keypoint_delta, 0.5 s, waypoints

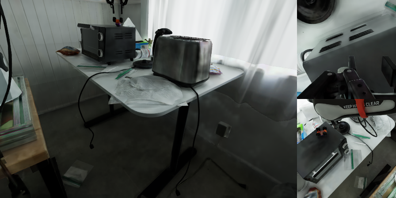R -170 -32 917, 1 100 -5, -94 0 -34, 40. Camera 250, 2 48 88, 100 -3 0

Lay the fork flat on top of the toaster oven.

R542561299480500541515501480
